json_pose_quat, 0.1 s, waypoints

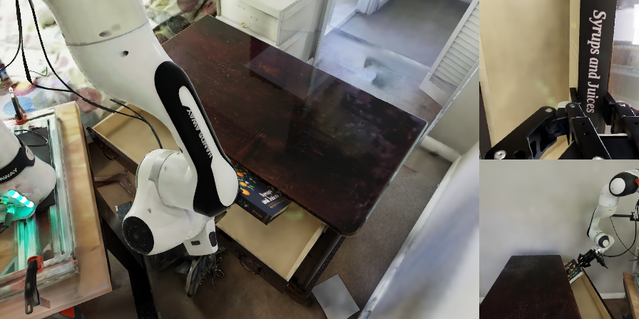R 470 -198 26, 63 37 -68, 60 32 73, 26. Camera 331 -572 771, 21 52 -83, 93 -38 0
{"arm": {"position": [0.470, -0.198, 0.026], "rotation": [0.196, 0.465, 0.790, 0.349], "gripper": 0.026}}

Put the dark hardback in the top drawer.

{"arm": {"position": [0.508, -0.191, -0.011], "rotation": [0.207, 0.465, 0.785, 0.353], "gripper": 0.000}}
